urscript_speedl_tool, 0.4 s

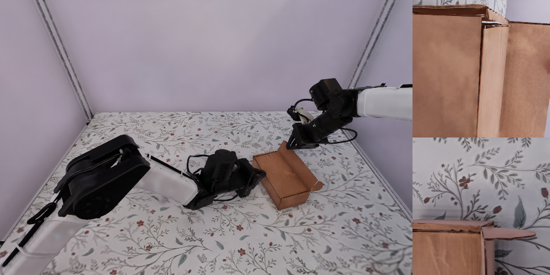R 265 469 512, -35 87 34, 92 26 27, 17. L 165 521 445, 86 26 44, 23 -97 12, 0. Camera 578, -1 64 77, 100 2 0

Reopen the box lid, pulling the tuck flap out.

speedl(in_tool([0.000, 0.000, -0.001, 0.02, 0.00, 0.00]), a=5) # right
rq_move(255) # right
speedl(in_tool([0.000, 0.000, 0.000, 0.00, 0.00, 0.00]), a=5) # left
rq_move(255) # left
